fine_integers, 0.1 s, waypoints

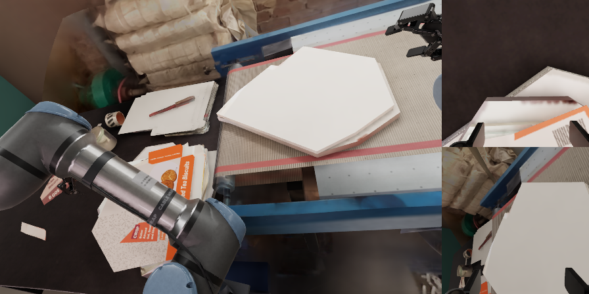R 641 -103 440, 48 73 -48, 5 -57 -82, 88. L 317 1020 180, 0 -1 -100, 99 -13 0, 87. Camera -7 5 899, 53 44 -73, 26 -90 -35
64138,-10291,44049,-21093,2315,-5681,8756,31744,101981,18002,23628,20663,-141,8704

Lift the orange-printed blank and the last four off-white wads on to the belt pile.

64025,-9740,44032,-21019,2244,-5688,8760,31541,101600,17997,23715,20536,-116,7160
